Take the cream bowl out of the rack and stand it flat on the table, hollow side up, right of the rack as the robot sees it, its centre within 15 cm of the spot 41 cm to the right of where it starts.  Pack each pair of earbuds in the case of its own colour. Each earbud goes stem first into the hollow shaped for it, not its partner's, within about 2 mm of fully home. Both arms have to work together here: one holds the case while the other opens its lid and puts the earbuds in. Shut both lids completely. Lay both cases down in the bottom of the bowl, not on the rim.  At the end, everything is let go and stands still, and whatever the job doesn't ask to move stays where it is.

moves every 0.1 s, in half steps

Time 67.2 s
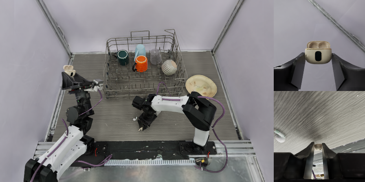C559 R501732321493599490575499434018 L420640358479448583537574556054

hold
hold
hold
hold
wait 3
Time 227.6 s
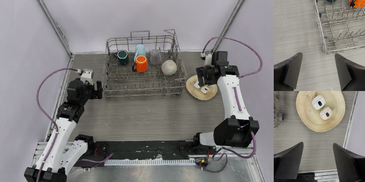C559 R592685371512584553597479511067 L437679363515543589599501483070

R516454459583556531500
R514468457568544527500
R515480453554536524500
R516488465536526518500
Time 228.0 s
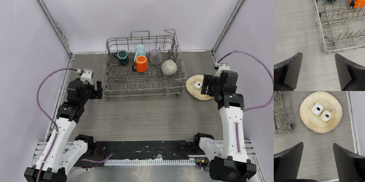C559 R592679358516561577599494485067 L437679363515543589599501483070

R515498475523520512500
R515504495513514507500
R517510508508512505500
R519512514504510504500
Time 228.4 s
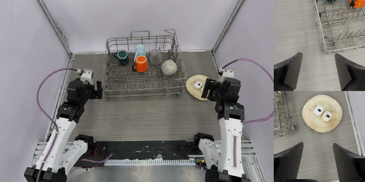C559 R591677354516555582598498482067 L437679363515543589599501483070

R522512516502510502500
R522508518502512502500
R522508518502510500500
R518508516502510500500
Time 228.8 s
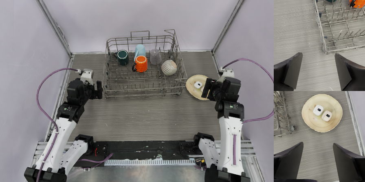C559 R592679355516557581598500480067 L437679363515543589599501483070

R515502512504508500500
R509494507504506498500
R508492505504504498500
R504494500
